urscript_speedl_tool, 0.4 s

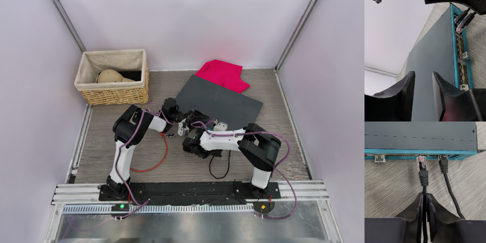R 162 903 373, 58 62 53, 80 -28 -54, 4. L 92 848 488, 95 2 -32, -18 85 -49, 25. Camera 951, -2 87 50, 100 3 0

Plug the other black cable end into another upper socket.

speedl(in_tool([0.000, 0.000, -0.001, 0.00, 0.01, 0.00]), a=5) # right
rq_move(255) # right
speedl(in_tool([0.000, 0.000, 0.000, 0.00, 0.00, 0.00]), a=5) # left
rq_move(178) # left
